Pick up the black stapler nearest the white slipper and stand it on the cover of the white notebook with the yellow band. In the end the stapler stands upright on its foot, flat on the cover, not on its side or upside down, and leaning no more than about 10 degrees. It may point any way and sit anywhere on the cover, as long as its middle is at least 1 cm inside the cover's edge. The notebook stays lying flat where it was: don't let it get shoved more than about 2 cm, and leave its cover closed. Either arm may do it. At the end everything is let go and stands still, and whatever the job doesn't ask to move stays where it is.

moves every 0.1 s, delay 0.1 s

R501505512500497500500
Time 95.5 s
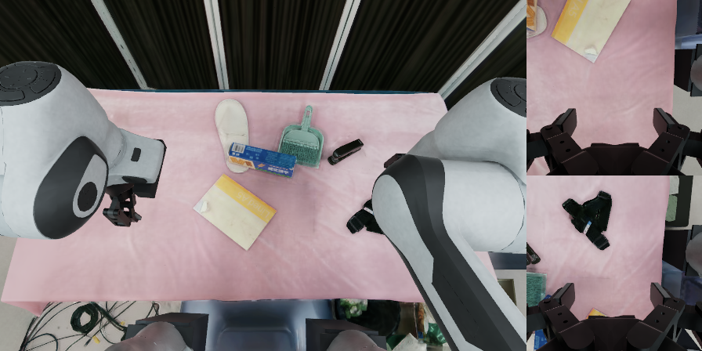C567 R560640289500600496497496400085e555553174 L436641294497600497492497400085e430554178

R502511524500495500500
R503518537500492500500
R503523544499491500500
R504527548499490500500
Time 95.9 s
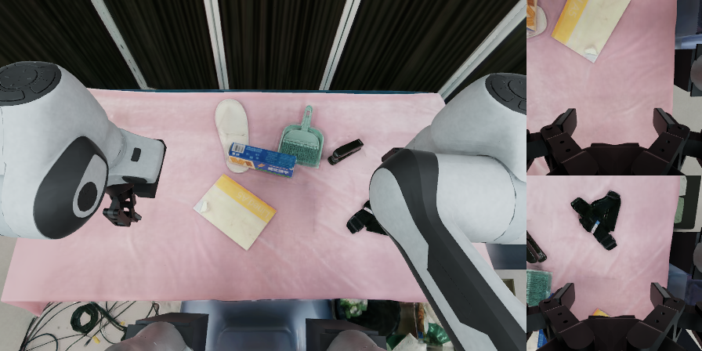C567 R560642294500600498501498400085e556551179 L436641294497600497492497400085e430554178

R504528549498489500500
R505529550498489500500
R505528549499489500500
R505529549499489499500
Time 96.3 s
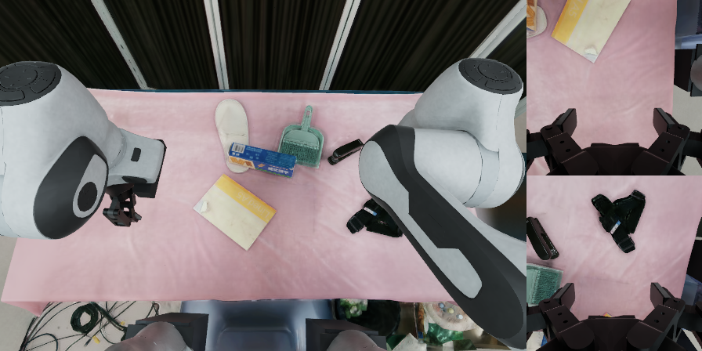C567 R561649307499600498510499400085e557547194 L436641294497600497492497400085e430554178

R505530548499489499500
R505531547499489499500
R505533547499489499500
R505534547499489499500
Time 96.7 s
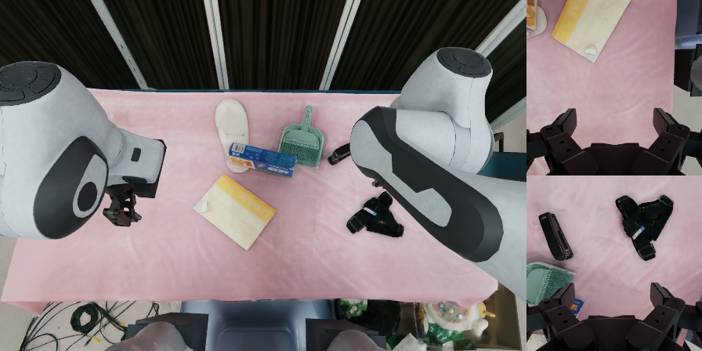C567 R562657320499600499519499402085e557546211 L436641294497600497492497400085e430554178

R505535546499489499500
R505536545500489499500
R505538545500489499500
R505538543500489500500
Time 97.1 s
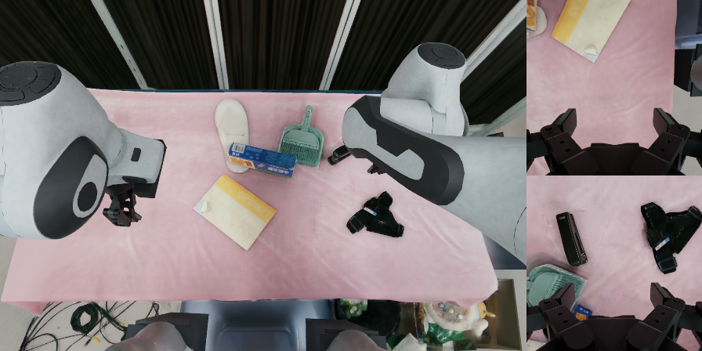C567 R563666331500600499529499404085e558548226 L436641294497600497492497400085e430554178

R504540542500489500500
R504541541500489500500
R503540539500490500500
R502531531500493500500
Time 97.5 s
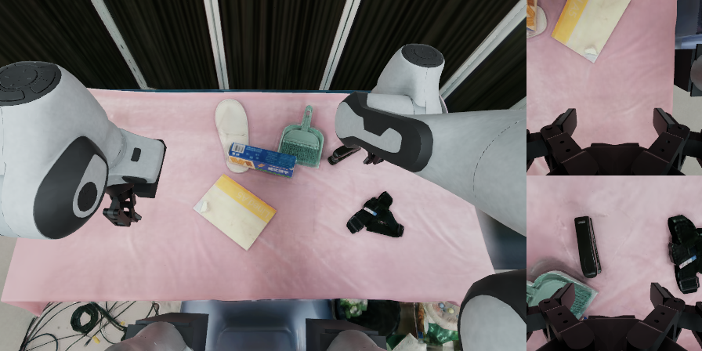C567 R564676342501600500539500408085e558552240 L436641294497600498492497400085e430554178

R502528526500494501500
R501524522500494501500
R501522520500494501500
R501520518500495501500
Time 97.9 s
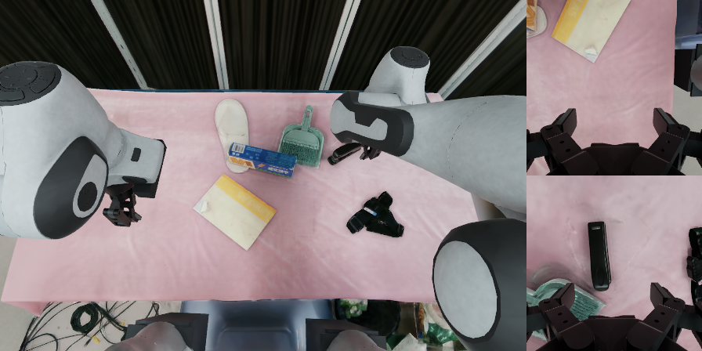C567 R564683348501600500544499410085e558557249 L436641294497600498492497400085e430554178

R501518516500496501500
R501516514500497501500
R500514512501497501500
R500513511
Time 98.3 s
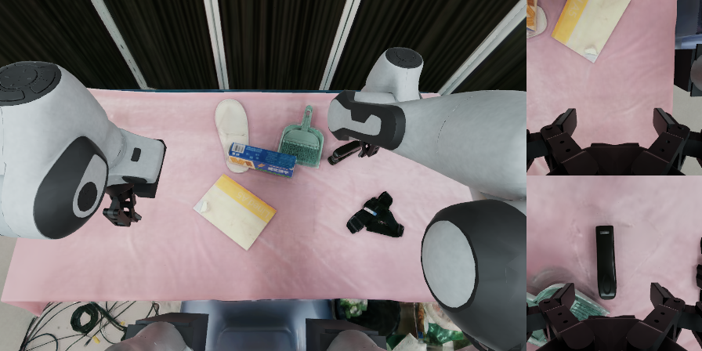C567 R565687351501600500547499412085e558559253 L436641294497600498492497400085e430554178

R500513510
R500513510500497501500
R500511508
R500509507
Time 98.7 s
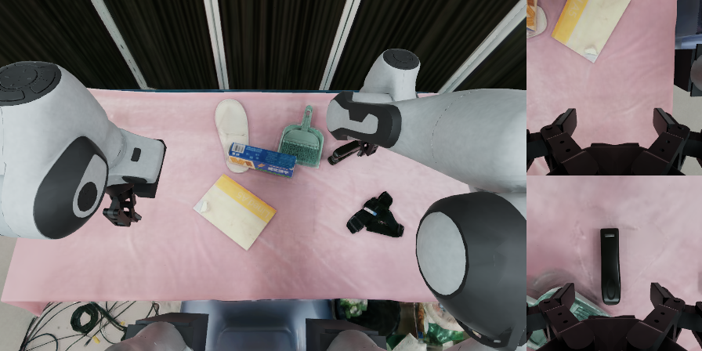C567 R565689353502600500549499413085e558561255 L436641294497600498492497400085e430554178

R500507505
R500505504
R500505504
R500505503
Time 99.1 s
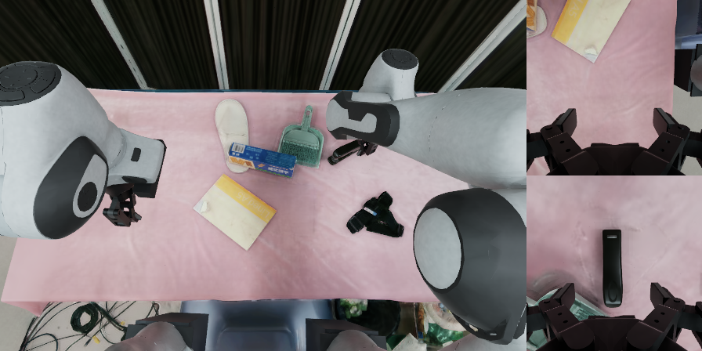C567 R565690354502600500550499413085e558562256 L436641294497600498492497400085e430554178

R500505503
R499504502
R499502502
hold
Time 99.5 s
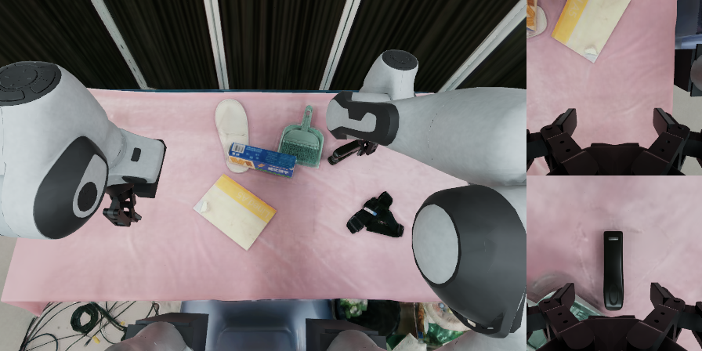C567 R565691355501600500550499414085e558562257 L436641294497600498492497400085e430554178

hold
hold
hold
hold
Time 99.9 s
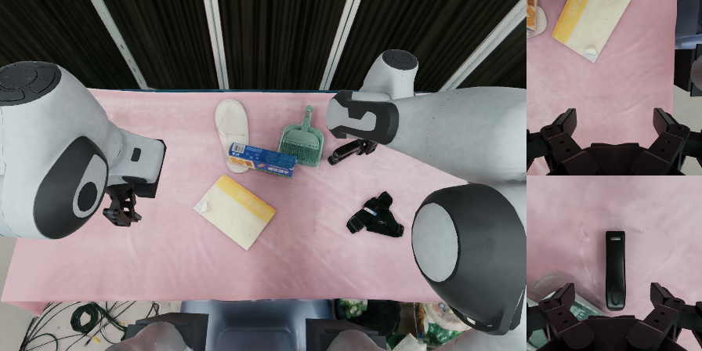C567 R565691355501600500550500414085e558563257 L436641294497600498492497400085e430554178

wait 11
R502513498500501500471
R503524498500501500471
R504529498500501500474
R503533500500500500484
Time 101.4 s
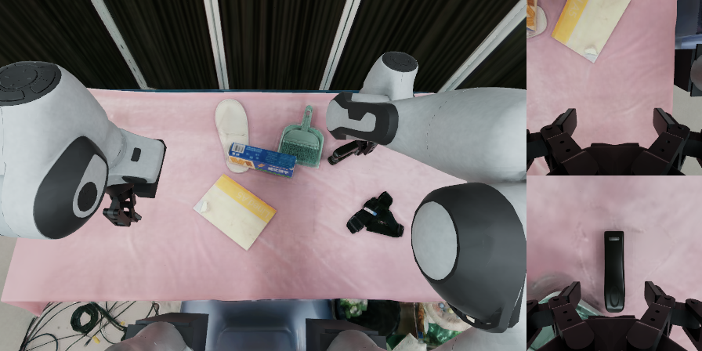C567 R565693355500600500550500413068e559563258 L436641294497600498492497400085e430554178

R502531501500500500493
R501527502
R500522503
R500518504
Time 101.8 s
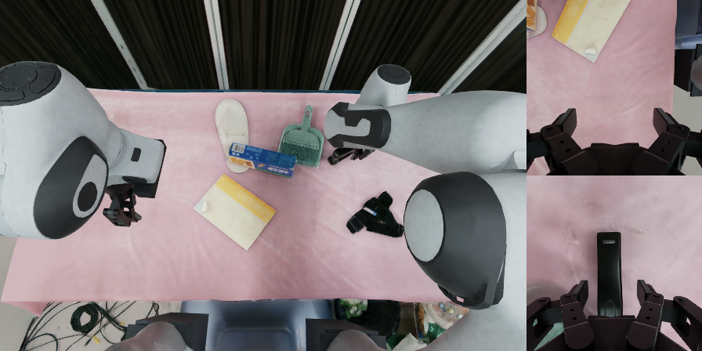C567 R566702354501600499549499413056e559566262 L436641294497600498492497400085e430554178

R500515504
R500514505
R500513505
R500512505501500500495
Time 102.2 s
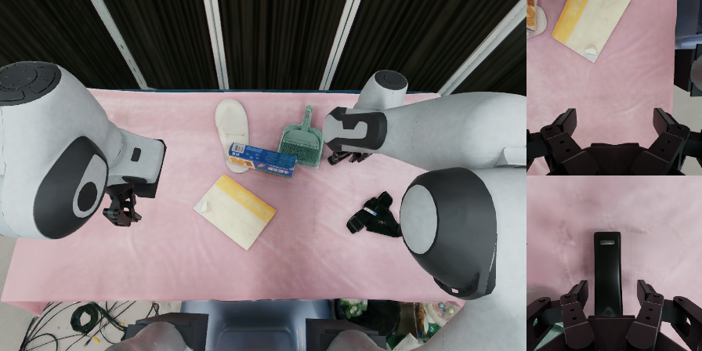C567 R566705353501600499549499413056e559568264 L436641294497600498492497400085e430554178

R500511505501500500495
R500510505501500500492
R500508505501500500495
R500507505501500500460
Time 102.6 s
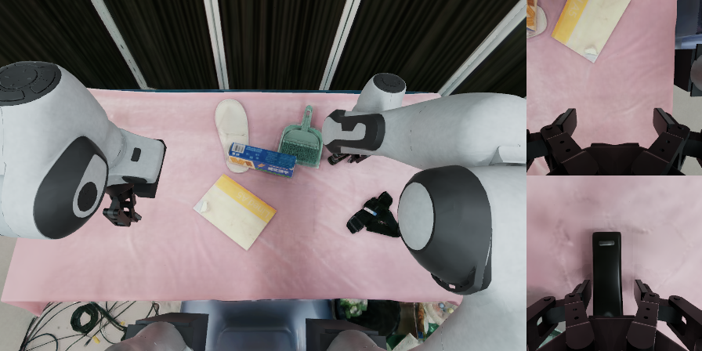C567 R566707353501600499549499413048e559569265 L436641294497600498492497400085e430554178

R500506505501500500460
R500505505501500500460
R500505504500499500466
R501506502500500500474
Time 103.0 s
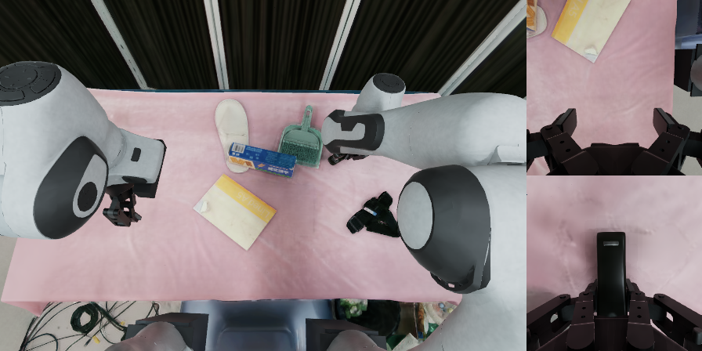C567 R566707354501600500549500413026e559569265 L436641294497600498492497400085e430554178

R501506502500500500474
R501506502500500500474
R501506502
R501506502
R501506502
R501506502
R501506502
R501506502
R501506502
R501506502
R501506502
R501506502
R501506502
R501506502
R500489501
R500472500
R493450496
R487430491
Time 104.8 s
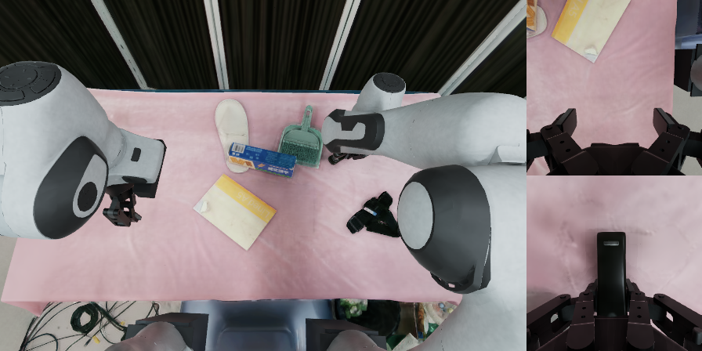C567 R566706355501600501549500413026e559568264 L436641294497600498492497400085e430554178

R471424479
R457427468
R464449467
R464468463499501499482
